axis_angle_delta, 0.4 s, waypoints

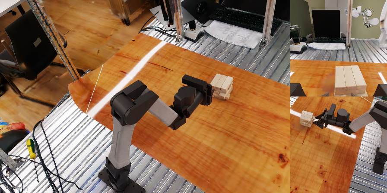R 509 -70 81, 99 6 -9, 6 -100 0, 42. Camera -165 -516 1002, 41 53 -74, 63 -76 -19

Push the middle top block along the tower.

position: 0.2 0.0 -0.6; rotation: 0.23 0.97 -0.02 1.6; gripper: 4.2
